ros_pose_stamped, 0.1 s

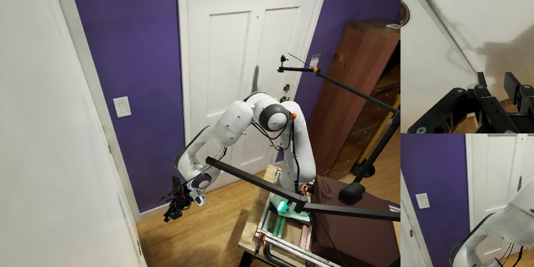R 469 424 125, 41 65 -64, 61 -72 -34, 29. Camera 50 852 1095, 38 -69 -62, -88 -48 0
pose: {position: {x: 0.4685, y: 0.4235, z: 0.1247}, orientation: {x: -0.871, y: -0.246, z: -0.316, w: 0.283}}
gripper: {position: 0.0295}

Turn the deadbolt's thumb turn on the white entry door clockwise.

pose: {position: {x: 0.4793, y: 0.3240, z: 0.0994}, orientation: {x: -0.895, y: -0.235, z: -0.312, w: 0.216}}
gripper: {position: 0.0310}
